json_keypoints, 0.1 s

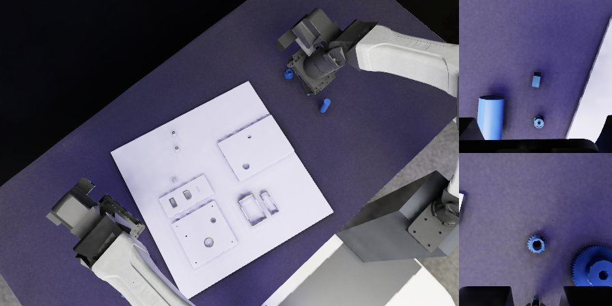R 414 -239 29, 33 -1 -94, 2 -100 1, 9. L 433 309 61, 34 5 -94, 14 -99 0, 40. Camera 236 198 880, 22 -20 -95, -68 -73 0
{"right": {"points": [374.3, -238.0, 141.9, 413.8, -224.4, 28.5, 414.3, -253.5, 28.9]}, "left": {"points": [392.9, 302.9, 173.9, 437.3, 279.1, 61.0, 428.9, 338.0, 61.0]}}

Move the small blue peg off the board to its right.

{"right": {"points": [382.6, -236.8, 138.2, 425.0, -225.9, 26.0, 425.5, -245.9, 26.1]}, "left": {"points": [392.9, 303.0, 173.8, 437.2, 278.8, 60.8, 428.9, 338.3, 60.8]}}
